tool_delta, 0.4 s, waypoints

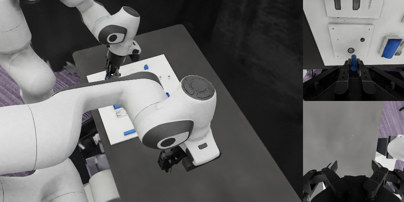R 85 832 399, -2 100 -3, -91 -3 -42, 85. L -186 1065 909, -34 92 -19, 39 -5 -92, 15. Camera 1140, 0 80 59, 100 0 0

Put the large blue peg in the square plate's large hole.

L510495504501502502485
